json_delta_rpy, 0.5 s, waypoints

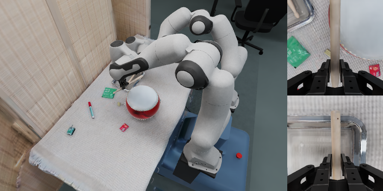R 646 -136 55, 0 -13 -99, -100 -2 1, 15. L 569 147 204, 0 -1 -100, -92 40 0, 15. Camera 75 770 1092, 30 -55 -78, -88 -48 1

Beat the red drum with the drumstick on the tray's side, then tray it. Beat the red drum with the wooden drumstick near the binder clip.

{"right": {"position": {"x": 5.8, "y": -2.1, "z": -11.5}, "rotation": {"roll": -0.5, "pitch": 0.0, "yaw": 0.1}, "grip": 0.00}, "left": {"position": {"x": 2.3, "y": -5.9, "z": 0.6}, "rotation": {"roll": 0.0, "pitch": 0.3, "yaw": 0.2}, "grip": 0.01}}
